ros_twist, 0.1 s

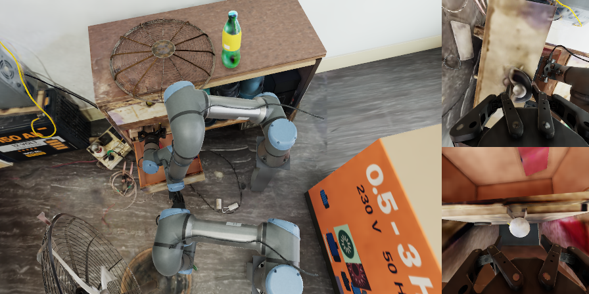R 650 -426 242, 23 -90 -36, 97 25 0, 88. L 499 -126 131, 34 -93 -11, 29 0 96, 52. Camera 213 202 1499, 3 -39 -92, -100 -9 0

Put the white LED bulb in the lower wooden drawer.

right_twist: {linear: {x: 0.038, y: -0.160, z: -0.049}, angular: {x: 0.00, y: 0.00, z: 0.00}}
right_gripper: {position: 0.088}
left_twist: {linear: {x: 0.000, y: 0.000, z: 0.000}, angular: {x: 0.00, y: 0.00, z: 0.00}}
left_gripper: {position: 0.036}
